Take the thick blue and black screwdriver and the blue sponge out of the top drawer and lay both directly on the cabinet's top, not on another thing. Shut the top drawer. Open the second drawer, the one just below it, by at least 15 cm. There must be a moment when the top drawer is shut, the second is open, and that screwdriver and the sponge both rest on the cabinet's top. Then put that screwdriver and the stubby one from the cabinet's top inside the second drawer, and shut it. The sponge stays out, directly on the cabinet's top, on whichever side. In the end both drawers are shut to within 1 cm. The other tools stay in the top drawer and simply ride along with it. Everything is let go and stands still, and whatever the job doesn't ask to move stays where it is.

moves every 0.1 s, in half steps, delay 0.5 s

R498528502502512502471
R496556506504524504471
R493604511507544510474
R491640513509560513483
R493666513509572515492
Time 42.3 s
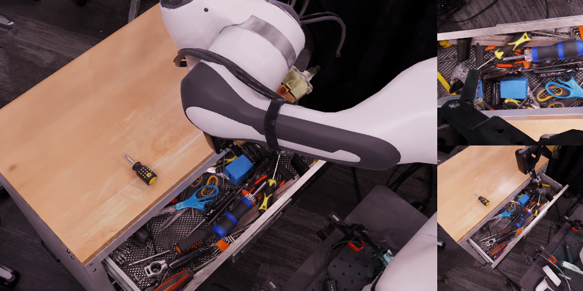C558 R513695379530595499424524440083e591625313

R495674512511576515500
R495676512511578515500
R495674510513580515500
R495672510513580515500
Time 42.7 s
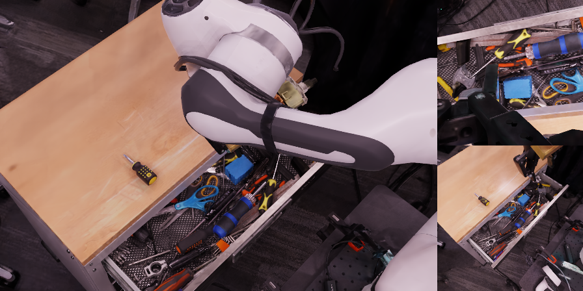C558 R512705381527596498415523453054e590625314

R493672511511580515500
R493670513511580515500
R493672513511580515500
R491668513511580515500
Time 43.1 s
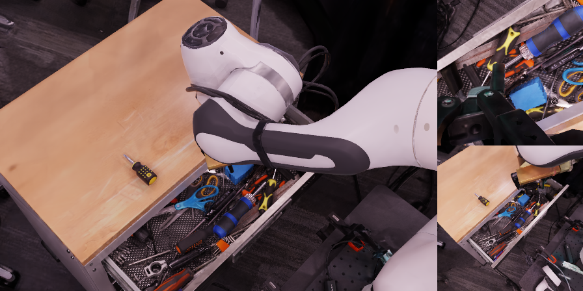C558 R510731384519598495402518489054e586624318

R491666511509578515500
R493642511507566514500
R495618510507554510500
R496574506504534506500
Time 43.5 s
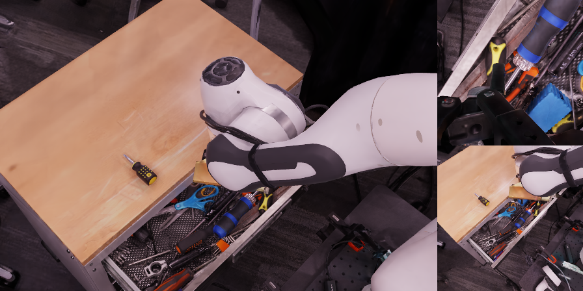C558 R509756386510599496405510528054e578624326

R496538504502520504500
R500512506502510502500
R501498510504506502500
R501496510
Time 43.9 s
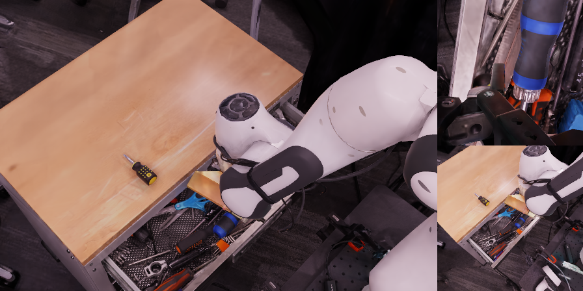C558 R508778388501600499420502560054e569626340

R503496510
R505496508
R506498506
R506498502
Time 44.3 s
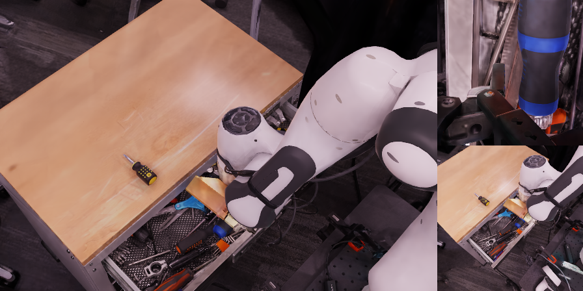C558 R507783387500600498424502565054e565628347

R504498500
R504498498
R504498498
R504498498
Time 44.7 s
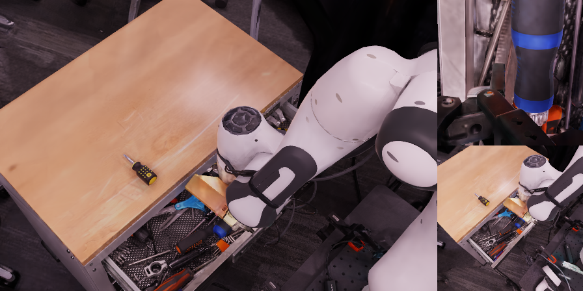C558 R507783388500600499425500566054e565628347

R504498498
hold
hold
hold
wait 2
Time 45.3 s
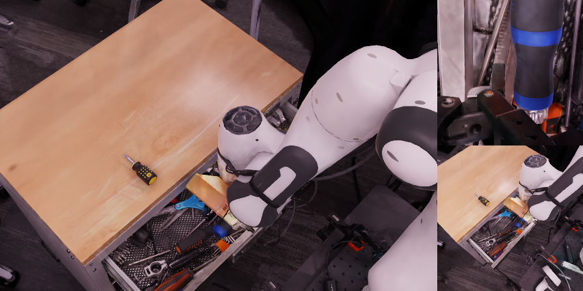C558 R507783388500600500425500567054e565628347

R498516502500498500500
R498530504
R498544502
R496554500496498500500
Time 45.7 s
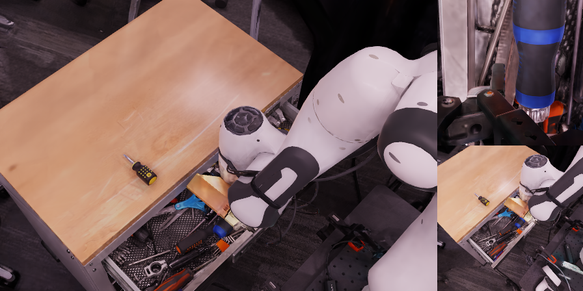C558 R507783388500600500425500567054e565628346

R494558496
R492558497
R488556499
R486554501
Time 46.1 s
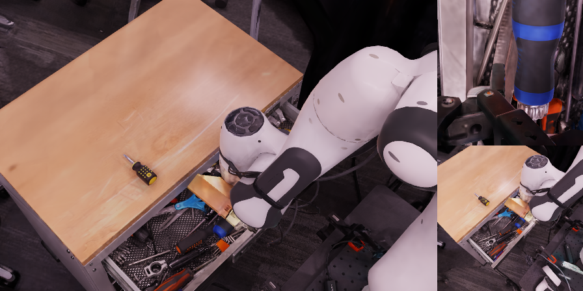C558 R508784389500600502425499566054e565629348

R484544503
R486532503
R486522505
R486516505
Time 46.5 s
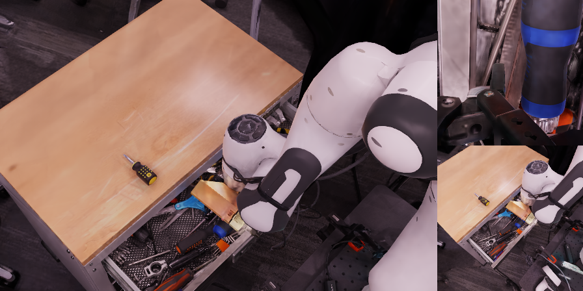C558 R509790389500600501424499565054e562631353

R488514505
R488514505
R490514503
R494512502
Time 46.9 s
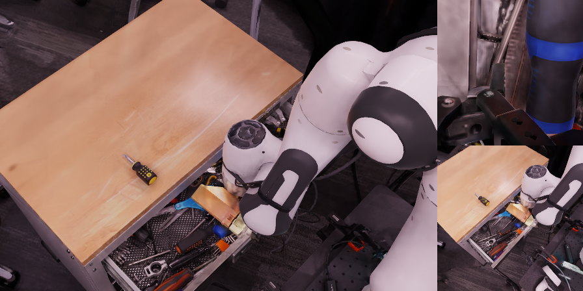C558 R509794388499600500424499565054e559633356

R498508500
hold
hold
hold
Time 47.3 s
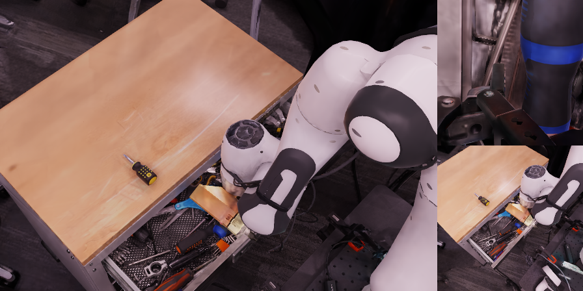C558 R508794389499600500424500565054e558634357

R500496500
R500496500
R500496500
R500496500
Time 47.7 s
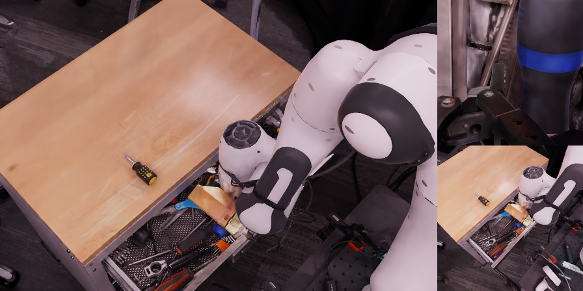C558 R507796389500600499424500565054e557635359

R502496500
R502496500
R502496500
R502496500
R502496500
R502496500
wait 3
R504500498
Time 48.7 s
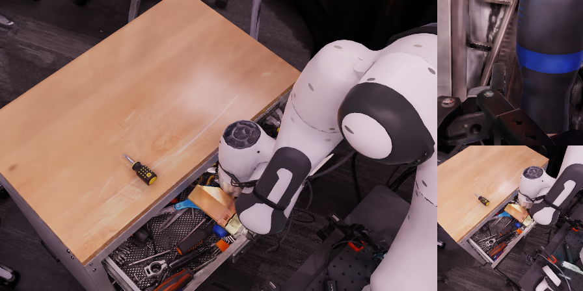C558 R507796389500600499424500565054e557635359

R504500498
hold
R502500500500500498460
R502500500500500500460
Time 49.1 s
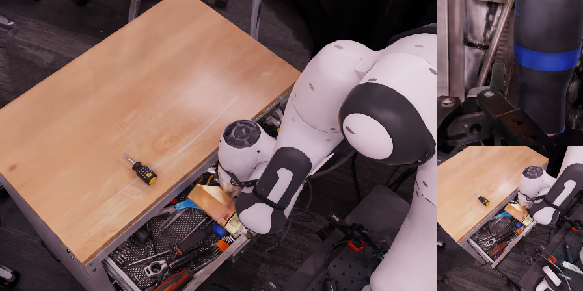C558 R507795389499600500424500565054e558635358

R500500500500500500460
R500500500500500500460
R500498500500500500462
R500498500500500500462
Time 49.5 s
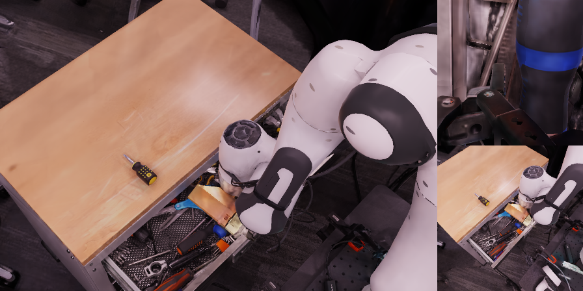C558 R507795389500600499424500565052e558635358

R500468500500500500462
R500438500
R494390506
R491348515500502498490
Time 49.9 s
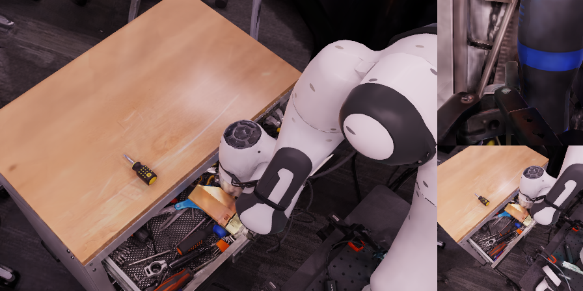C558 R507795389500600499424500565038e558634358

R478326532500504498490
R463318547502504498490
R442330562500506500490
R427348574496506500490
